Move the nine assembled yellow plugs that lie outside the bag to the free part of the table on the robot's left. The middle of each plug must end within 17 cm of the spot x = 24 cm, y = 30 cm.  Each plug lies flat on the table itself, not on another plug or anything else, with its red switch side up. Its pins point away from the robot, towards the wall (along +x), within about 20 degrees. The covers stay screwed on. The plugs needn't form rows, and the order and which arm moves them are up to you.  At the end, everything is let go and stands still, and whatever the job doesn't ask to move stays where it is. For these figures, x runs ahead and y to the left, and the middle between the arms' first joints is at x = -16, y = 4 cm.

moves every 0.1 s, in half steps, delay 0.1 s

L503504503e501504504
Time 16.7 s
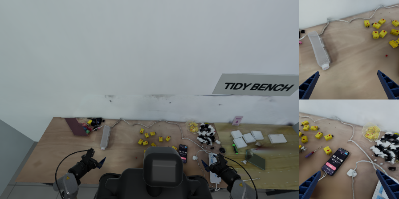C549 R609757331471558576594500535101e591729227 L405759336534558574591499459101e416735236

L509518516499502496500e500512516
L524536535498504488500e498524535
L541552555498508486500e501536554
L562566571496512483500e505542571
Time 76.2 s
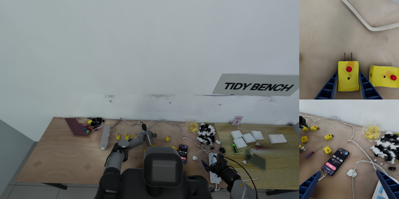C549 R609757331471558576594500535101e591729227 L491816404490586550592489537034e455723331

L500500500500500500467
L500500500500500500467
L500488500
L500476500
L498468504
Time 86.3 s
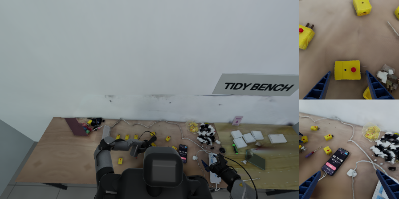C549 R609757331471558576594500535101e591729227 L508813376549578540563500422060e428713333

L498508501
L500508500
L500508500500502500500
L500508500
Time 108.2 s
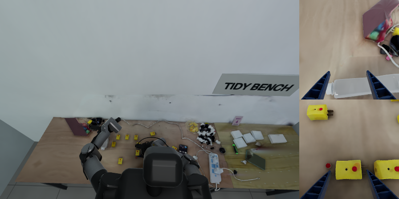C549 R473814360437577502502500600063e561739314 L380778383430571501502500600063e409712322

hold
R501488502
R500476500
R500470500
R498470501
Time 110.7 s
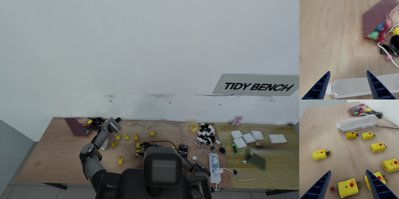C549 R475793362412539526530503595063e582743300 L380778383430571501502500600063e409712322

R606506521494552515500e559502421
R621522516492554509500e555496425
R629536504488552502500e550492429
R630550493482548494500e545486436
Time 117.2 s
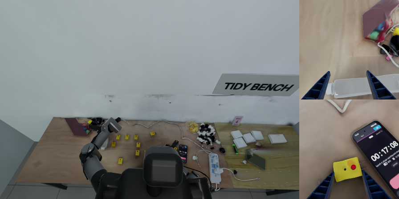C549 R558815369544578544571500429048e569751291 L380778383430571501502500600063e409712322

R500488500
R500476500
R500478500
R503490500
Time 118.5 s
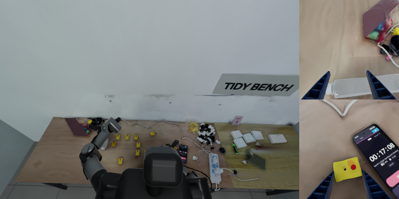C549 R557812369544578544571500430048e569750292 L380778383430571501502500600063e409712322

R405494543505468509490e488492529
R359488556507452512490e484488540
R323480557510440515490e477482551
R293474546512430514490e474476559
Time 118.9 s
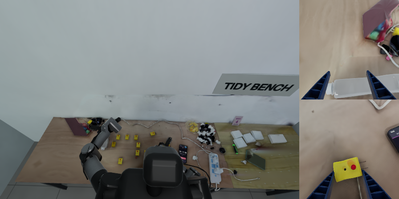C549 R531810378521579558589509455047e567748299 L380778383430571501502500600063e409712322

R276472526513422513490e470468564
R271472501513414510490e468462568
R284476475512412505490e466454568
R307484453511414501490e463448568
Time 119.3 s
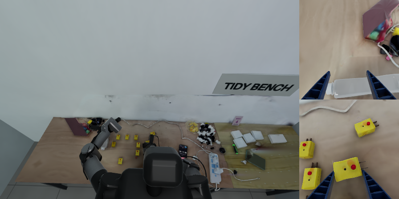C549 R485806378477574563597518513047e561741311 L380778383430571501502500600063e409712322

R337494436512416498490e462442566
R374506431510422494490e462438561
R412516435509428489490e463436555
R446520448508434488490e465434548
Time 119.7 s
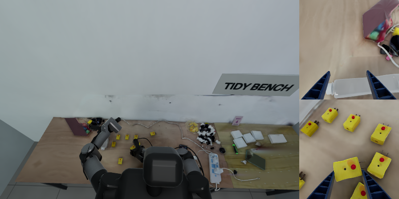C549 R457808363447572545575515564047e554729323 L380778383430571501502500600063e409712322

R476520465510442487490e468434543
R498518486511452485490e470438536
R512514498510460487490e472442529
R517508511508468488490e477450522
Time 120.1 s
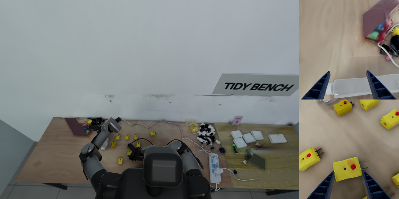C549 R455811357441575529551507586047e548719330 L380778383430571501502500600063e409712322

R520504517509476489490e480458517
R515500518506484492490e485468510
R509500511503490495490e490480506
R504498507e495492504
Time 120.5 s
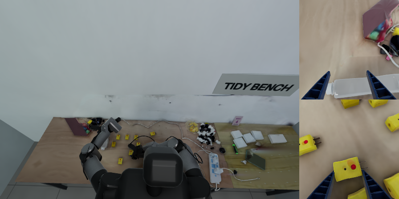C549 R458813359442578523538501593047e545711333 L380778383430571501502500600063e409712322

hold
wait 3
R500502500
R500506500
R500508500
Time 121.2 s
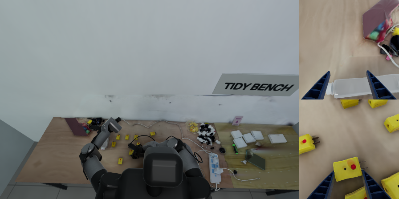C549 R458813360442578523537500593047e545711333 L380778383430571501502500600063e409712322

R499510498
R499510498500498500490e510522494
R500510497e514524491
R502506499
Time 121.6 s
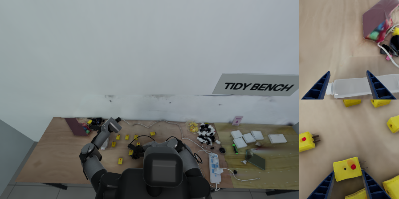C549 R458814360442578522535499594047e545713332 L380778383430571501502500600063e409712322

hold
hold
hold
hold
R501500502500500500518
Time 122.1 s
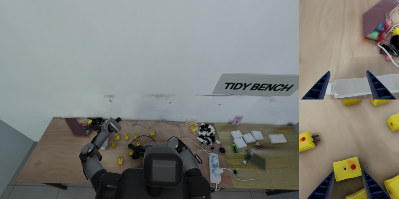C549 R458815359442578522536500593047e546714332 L380778383430571501502500600063e409712322

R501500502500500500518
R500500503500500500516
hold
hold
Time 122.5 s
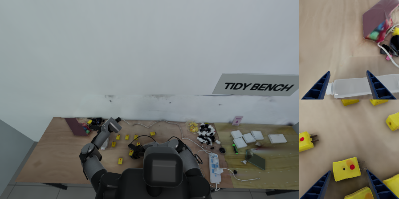C549 R458815360442578523536500593064e546714332 L380778383430571501502500600063e409712322

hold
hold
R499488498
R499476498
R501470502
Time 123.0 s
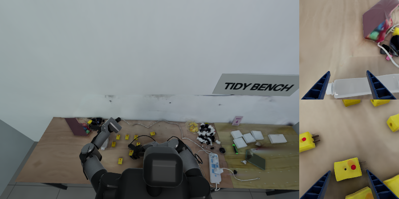C549 R458813359442578522535500594064e546713332 L380778383430571501502500600063e409712322

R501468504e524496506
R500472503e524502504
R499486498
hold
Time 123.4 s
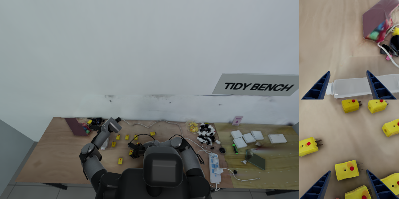C549 R458808360441578522535500594064e550712334 L380778383430571501502500600063e409712322

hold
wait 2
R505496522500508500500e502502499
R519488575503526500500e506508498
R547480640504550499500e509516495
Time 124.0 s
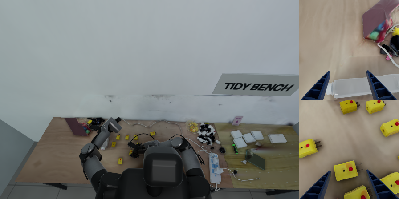C549 R460807366443578527542499591064e551713333 L380778383430571501502500600063e409712322

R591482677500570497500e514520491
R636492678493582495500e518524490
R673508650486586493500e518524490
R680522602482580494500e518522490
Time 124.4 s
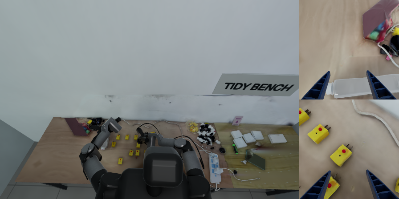C549 R480804397465580548579498561064e553716332 L380778383430571501502500600063e409712322

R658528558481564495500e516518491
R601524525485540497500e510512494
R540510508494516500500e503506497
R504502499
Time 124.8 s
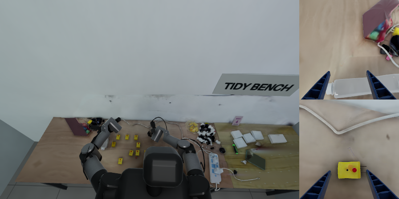C549 R508809408487586548596500527064e556719331 L380778383430571501502500600063e409712322

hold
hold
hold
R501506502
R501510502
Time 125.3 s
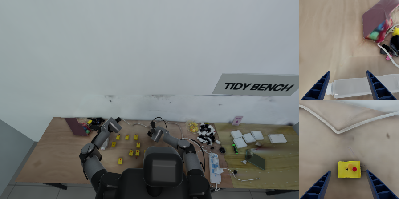C549 R508809408487586548596500527064e556719330 L380778383430571501502500600063e409712322

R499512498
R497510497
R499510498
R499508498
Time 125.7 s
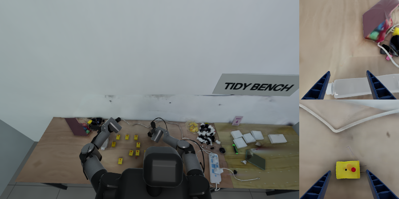C549 R508811408487586549596500527064e555720330 L380778383430571501502500600063e409712322

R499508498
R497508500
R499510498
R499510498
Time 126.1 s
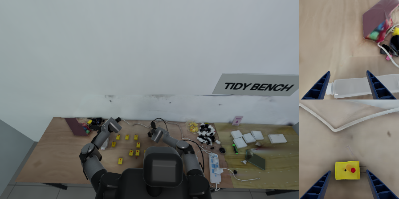C549 R508812408487586549596500526064e553721329 L380778383430571501502500600063e409712322

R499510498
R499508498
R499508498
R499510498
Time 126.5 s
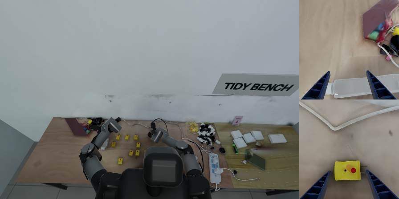C549 R508814408487586548596500526064e552721329 L380778383430571501502500600063e409712322

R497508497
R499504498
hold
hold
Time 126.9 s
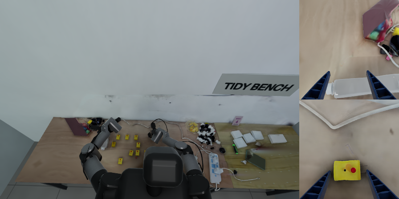C549 R508815408487587548596500526064e552722329 L380778383430571501502500600063e409712322

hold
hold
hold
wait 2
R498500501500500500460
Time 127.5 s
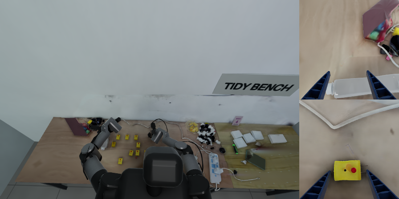C549 R508815408487587548596500527064e551722329 L380778383430571501502500600063e409712322

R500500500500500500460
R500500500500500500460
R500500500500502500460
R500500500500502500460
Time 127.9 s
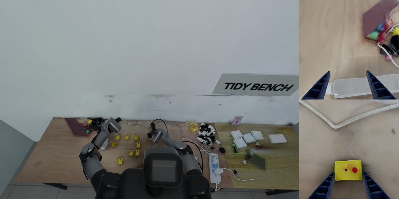C549 R508815408487586548596500526045e551722329 L380778383430571501502500600063e409712322

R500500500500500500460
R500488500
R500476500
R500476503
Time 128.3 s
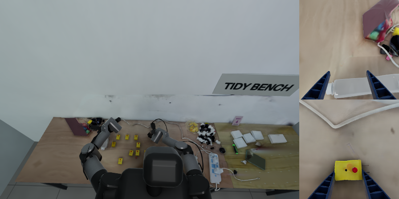C549 R508814407487587548596500526045e552722329 L380778383430571501502500600063e409712322

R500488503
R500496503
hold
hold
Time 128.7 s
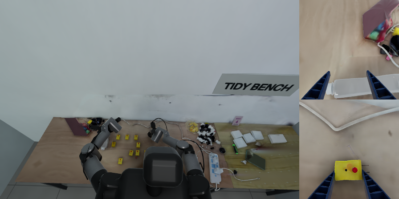C549 R508812408487587548596500527045e554720330 L380778383430571501502500600063e409712322

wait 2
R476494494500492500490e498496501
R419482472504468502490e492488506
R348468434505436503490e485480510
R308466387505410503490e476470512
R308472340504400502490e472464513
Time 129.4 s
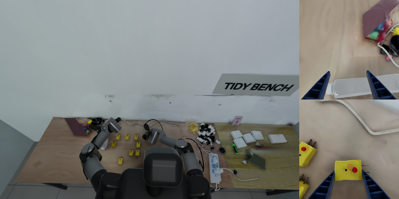C549 R487808398471585543583500556045e552717331 L380778383430571501502500600063e409712322

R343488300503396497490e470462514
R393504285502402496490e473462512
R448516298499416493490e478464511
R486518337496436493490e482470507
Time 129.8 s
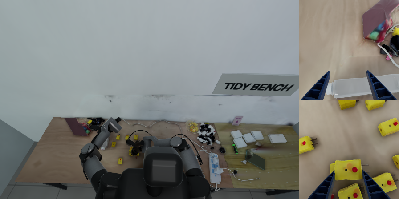C549 R457807353449586511520499598045e546710334 L380778383430571501502500600063e409712322

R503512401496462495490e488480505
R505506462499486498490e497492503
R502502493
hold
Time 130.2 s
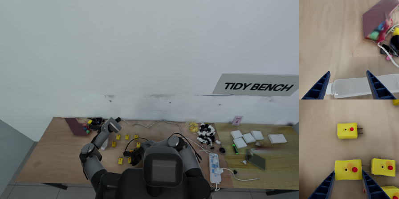C549 R458808341450587501503500600045e545707334 L380778383430571501502500600063e409712322

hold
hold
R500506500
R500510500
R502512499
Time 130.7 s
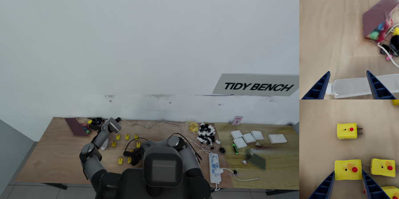C549 R458809341450587502504500600045e545709334 L380778383430571501502500600063e409712322

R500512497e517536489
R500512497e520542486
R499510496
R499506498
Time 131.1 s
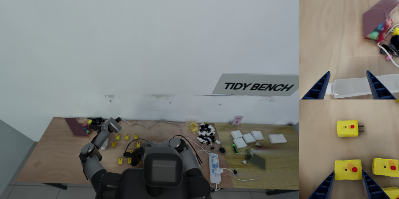C549 R458811341450587501503500600045e547713332 L380778383430571501502500600063e409712322

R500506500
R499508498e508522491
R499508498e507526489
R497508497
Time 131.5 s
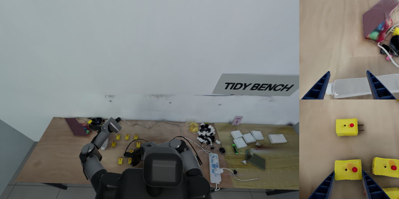C549 R458812341450587501503500600045e547715331 L380778383430571501502500600063e409712322

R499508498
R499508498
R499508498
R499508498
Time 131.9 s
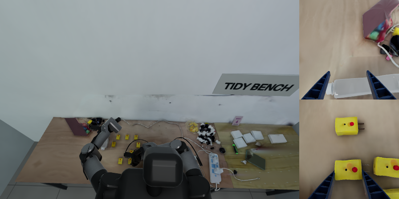C549 R458814341450587502503500600045e547717331 L380778383430571501502500600063e409712322

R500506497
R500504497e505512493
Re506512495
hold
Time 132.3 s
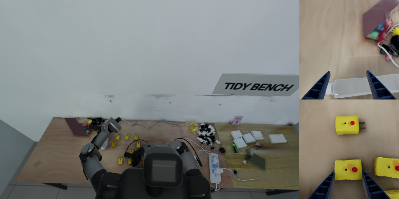C549 R458815340450587501503500600045e547719330 L380778383430571501502500600063e409712322

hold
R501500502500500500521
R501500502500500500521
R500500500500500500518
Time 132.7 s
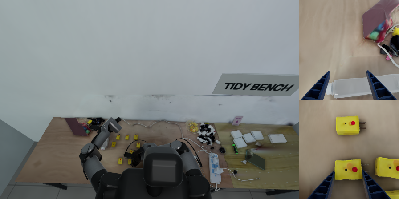C549 R458815341450587501503500600054e548719330 L380778383430571501502500600063e409712322

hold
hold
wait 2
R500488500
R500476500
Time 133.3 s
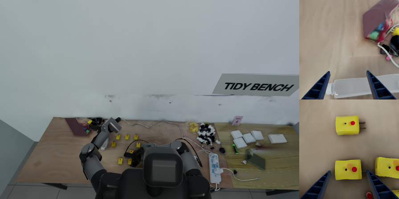C549 R458814340450587501503501600064e548719330 L380778383430571501502500600063e409712322

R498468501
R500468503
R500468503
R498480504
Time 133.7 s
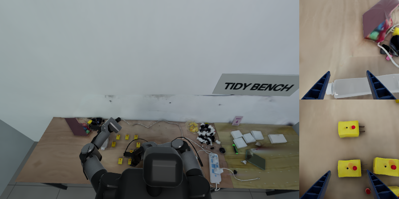C549 R458808340450587501503501600064e550716331 L380778383430571501502500600063e409712322

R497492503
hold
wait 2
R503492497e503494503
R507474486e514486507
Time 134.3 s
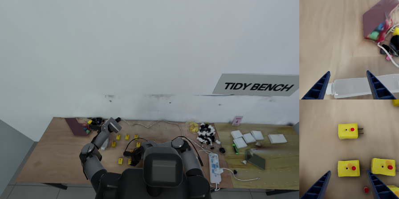C549 R458807340450587501503501600064e551715332 L380778383430571501502500600063e409712322

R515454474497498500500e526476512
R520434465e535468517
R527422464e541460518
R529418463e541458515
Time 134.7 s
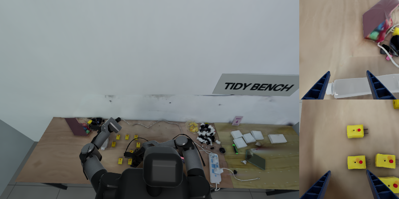C549 R462795333450587499503503600064e557709335 L380778383430571501502500600063e409712322

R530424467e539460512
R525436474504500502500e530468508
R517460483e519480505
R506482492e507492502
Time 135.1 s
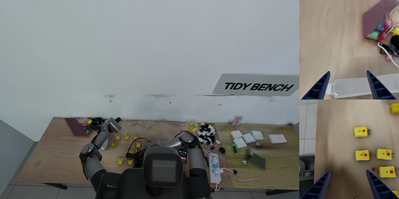C549 R467784328450587501503501600064e563703337 L380778383430571501502500600063e409712322

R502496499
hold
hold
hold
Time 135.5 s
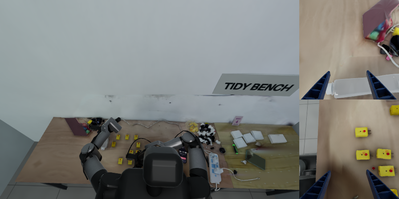C549 R468782328450586501503501600064e564702337 L380778383430571501502500600063e409712322

hold
hold
hold
hold
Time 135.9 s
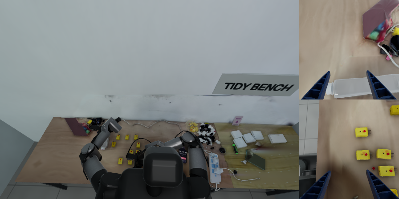C549 R468782328450586501503501600064e564702337 L380778383430571501502500600063e409712322

hold
hold
hold
hold
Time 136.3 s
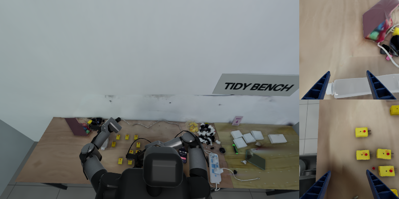C549 R468782328450586501503501600064e564702337 L380778383430571501502500600063e409712322

hold
hold
hold
hold
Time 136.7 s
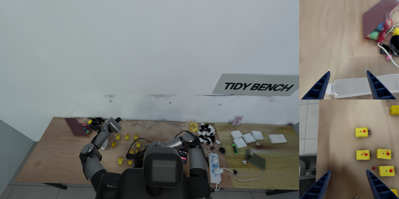C549 R468782328450586501503501600064e564702337 L380778383430571501502500600063e409712322

done
